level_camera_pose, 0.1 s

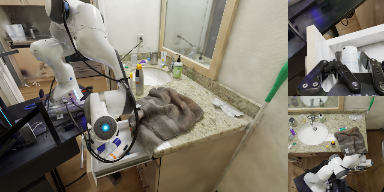R -213 543 521, -28 72 63, 96 24 16, 48. Camera 461, 0 52 86, 100 0 0
R447636380472572563596524516048

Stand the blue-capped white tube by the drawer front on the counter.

R446640381472573562596522517048
